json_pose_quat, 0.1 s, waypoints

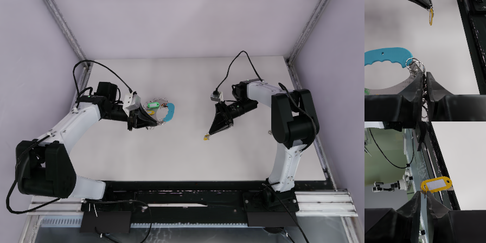R 249 -97 139, -30 91 -29, 24 -23 -94, 3. L 254 127 199, -2 -97 -22, -100 2 3, 2. Camera -115 -1 853, 49 3 -87, 0 -100 -3
{"right": {"position": [0.249, -0.097, 0.139], "rotation": [0.592, -0.782, -0.191, 0.050], "gripper": 0.003}, "left": {"position": [0.254, 0.127, 0.199], "rotation": [0.452, 0.555, -0.551, 0.429], "gripper": 0.002}}

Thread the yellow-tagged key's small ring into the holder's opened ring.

{"right": {"position": [0.249, -0.096, 0.140], "rotation": [0.591, -0.782, -0.193, 0.047], "gripper": 0.000}, "left": {"position": [0.256, 0.123, 0.197], "rotation": [0.427, 0.583, -0.523, 0.453], "gripper": 0.000}}
